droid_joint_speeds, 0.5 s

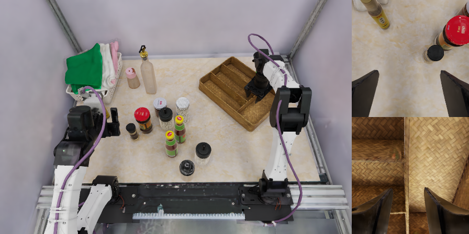R joints 0 123 105 -62 11 46, 436 -318 63, 14 -19 -97, -74 -67 2, 44. L joints -3 38 53 -50 -2 -1, 217 305 230, 81 1 -58, 0 -100 -1, 88. Camera -175 13 952, 50 4 -87, 1 -100 -4

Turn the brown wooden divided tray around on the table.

[0.00, 0.00, -0.05, 0.04, 0.00, 0.00, 0.51, 0.00, 0.00, 0.00, 0.00, 0.00, 0.00, 0.00]
